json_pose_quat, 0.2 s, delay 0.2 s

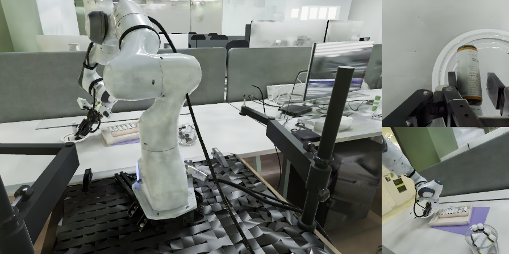R 602 310 17, -15 69 -71, 98 21 0, 32. Camera -618 106 525, 88 -29 -38, -31 -95 0
{"arm": {"position": [0.602, 0.310, 0.017], "rotation": [0.296, -0.581, -0.720, -0.239], "gripper": 0.032}}

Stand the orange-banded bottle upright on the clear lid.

{"arm": {"gripper": 0.000}}
